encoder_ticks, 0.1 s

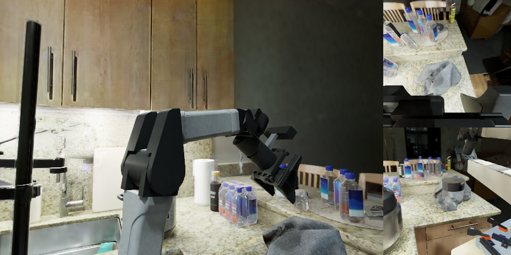R joints 6 99 106 -51 21 18, 441 -4 280, 70 -29 -66, -37 -93 2, 73. Camera -89 -284 437, 62 78 5, 78 -62 0
2114,3175,3255,1463,2285,2253,73

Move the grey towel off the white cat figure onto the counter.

2131,3285,3324,1471,2382,2352,73
